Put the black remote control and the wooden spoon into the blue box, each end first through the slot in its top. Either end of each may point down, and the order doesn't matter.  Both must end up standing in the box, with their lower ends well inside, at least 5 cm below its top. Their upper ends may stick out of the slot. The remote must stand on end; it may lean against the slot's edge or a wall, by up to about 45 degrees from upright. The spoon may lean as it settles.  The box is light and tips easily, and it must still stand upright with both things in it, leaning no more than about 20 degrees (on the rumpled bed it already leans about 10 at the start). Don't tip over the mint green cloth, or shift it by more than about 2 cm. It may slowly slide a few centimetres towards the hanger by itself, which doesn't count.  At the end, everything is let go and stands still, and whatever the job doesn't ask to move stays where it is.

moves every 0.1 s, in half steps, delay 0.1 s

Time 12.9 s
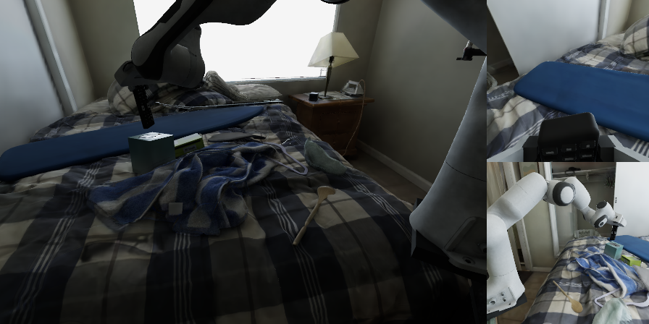C527 R413535450429563532548508588039e537469379

R480506548503504510490
R481506544503504510490
R480506542503504510490
R482506540501504509490
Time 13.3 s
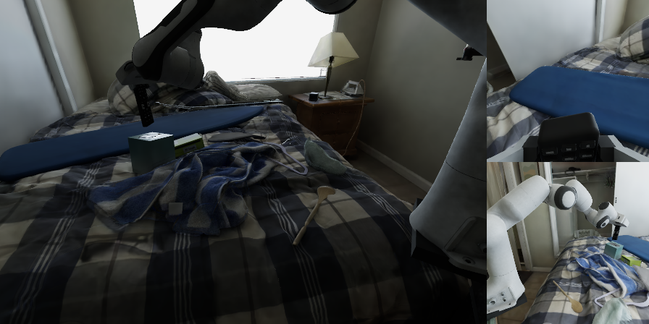C527 R412534454428560534549510587039e536473381

R484508537502502507490
R486508531502502507490
R486508525
R488508521
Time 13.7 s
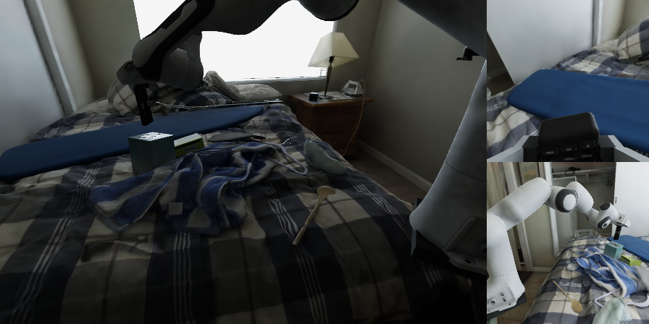C527 R412534457427559535550511586039e536475382

R488508519
R490506520
R490502520
R489492517
